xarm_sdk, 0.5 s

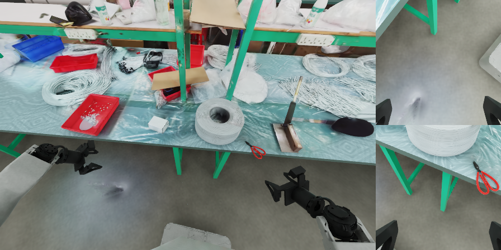R 396 -249 258, 67 41 -62, 52 -86 0, 89. L 348 570 176, 34 -40 -85, -76 -65 1, 89. Base. Head 12 54. Camera 147 71 885, 57 12 -81, 20 -98 0
right.set_servo_cartesian([395.6, -248.9, 258.1, -179.9, -51.5, 31.1])
right.set_gripper_position(844)
left.set_servo_cartesian([347.8, 569.7, 176.4, 179.5, -31.8, -49.3])
left.set_gripper_position(844)
base.move(0.0, 0.0, 0.0)
head.move(11.8, 54.0)

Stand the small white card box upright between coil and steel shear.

left.set_servo_cartesian([347.8, 569.7, 176.4, 179.5, -31.7, -49.3])
base.move(24.5, -4.7, -0.8)
